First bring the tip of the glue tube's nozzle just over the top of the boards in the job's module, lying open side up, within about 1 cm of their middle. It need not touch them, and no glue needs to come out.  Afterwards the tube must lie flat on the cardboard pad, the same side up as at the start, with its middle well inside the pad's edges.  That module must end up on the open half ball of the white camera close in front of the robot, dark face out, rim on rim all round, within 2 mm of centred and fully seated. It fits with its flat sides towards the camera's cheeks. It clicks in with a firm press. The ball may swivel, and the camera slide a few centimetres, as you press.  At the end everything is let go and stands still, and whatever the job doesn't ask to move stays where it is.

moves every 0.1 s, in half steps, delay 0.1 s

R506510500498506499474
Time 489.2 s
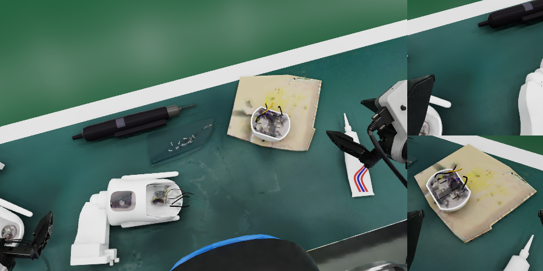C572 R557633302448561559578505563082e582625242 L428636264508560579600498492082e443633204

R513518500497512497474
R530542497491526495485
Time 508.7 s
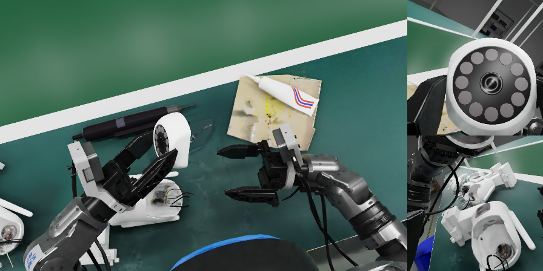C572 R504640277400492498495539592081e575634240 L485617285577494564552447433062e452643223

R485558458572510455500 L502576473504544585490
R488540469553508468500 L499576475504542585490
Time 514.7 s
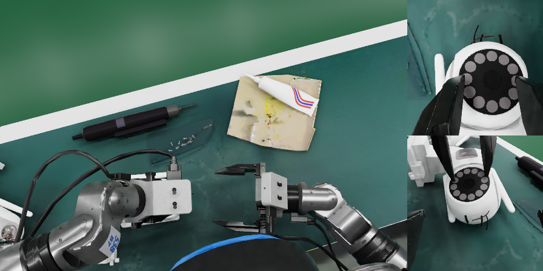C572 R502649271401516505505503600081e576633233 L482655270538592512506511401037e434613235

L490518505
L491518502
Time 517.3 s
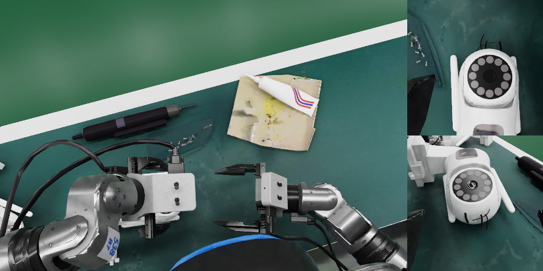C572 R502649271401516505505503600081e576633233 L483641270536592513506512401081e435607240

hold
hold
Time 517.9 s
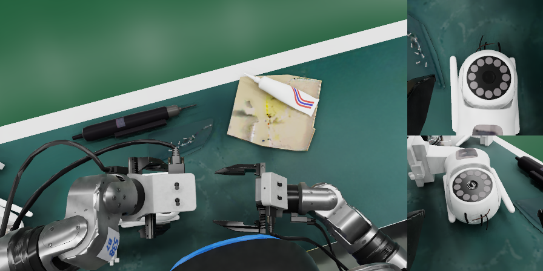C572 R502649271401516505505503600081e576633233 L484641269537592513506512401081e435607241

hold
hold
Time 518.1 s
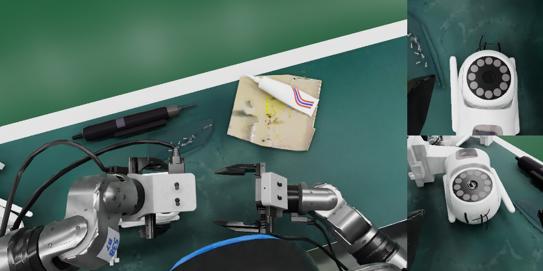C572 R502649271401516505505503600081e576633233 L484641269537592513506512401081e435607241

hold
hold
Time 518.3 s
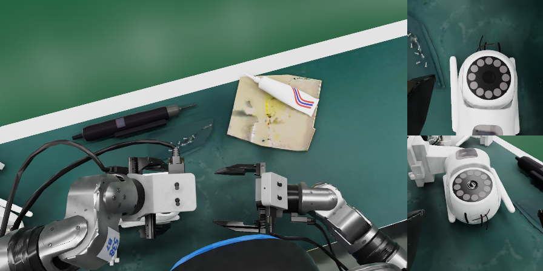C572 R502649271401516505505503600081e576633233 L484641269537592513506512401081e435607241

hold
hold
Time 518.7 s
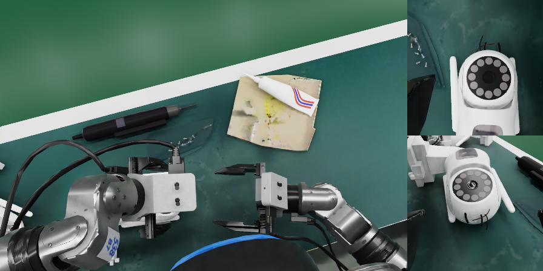C572 R502649271401516505505503600081e576633233 L484641269537592513506512401081e435607241

hold
hold
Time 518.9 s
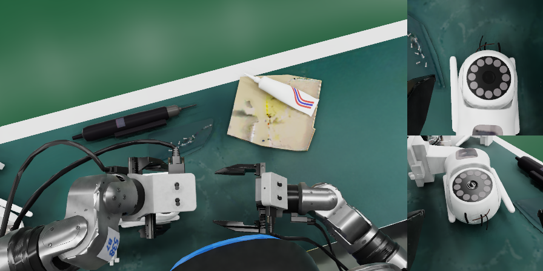C572 R502649271401516505505503600081e576633233 L484641269537592513506512401081e435607241

done
